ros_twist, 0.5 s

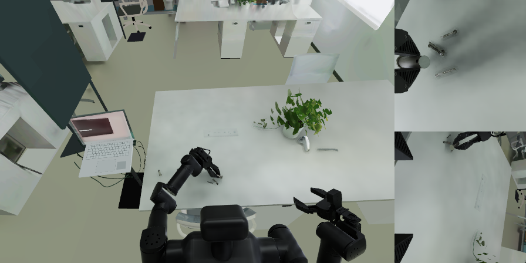R 272 -449 272, 75 31 -59, 39 -92 0, 108. L 501 -60 55, -29 -56 -78, 88 -47 0, 19. Camera -95 66 1234, 64 0 -77, -4 -100 -3

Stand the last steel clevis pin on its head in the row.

right_twist: {linear: {x: 0.000, y: 0.000, z: 0.000}, angular: {x: 0.00, y: 0.00, z: 0.00}}
right_gripper: {position: 0.108}
left_twist: {linear: {x: 0.007, y: 0.076, z: 0.075}, angular: {x: 0.06, y: -0.42, z: -0.11}}
left_gripper: {position: 0.000}
